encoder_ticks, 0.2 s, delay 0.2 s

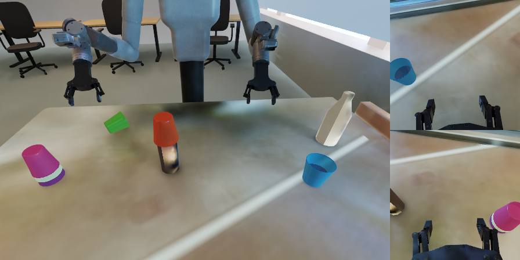R joints -6 17 24 -116 -10 55 48, 463 -344 236, 80 19 -57, 24 -97 2, 72. L joints 7 24 4 -125 -37 60 17, 460 217 204, 78 -14 -61, -17 -99 0, 72. Camera 1013 -12 514, -80 1 -60, 4 100 -3
1977,2238,2319,723,1939,2669,2595,72,2125,2318,2090,631,1628,2734,2238,72

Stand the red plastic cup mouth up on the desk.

1977,2238,2319,723,1939,2669,2595,72,2128,2453,2173,640,1704,2624,2147,72
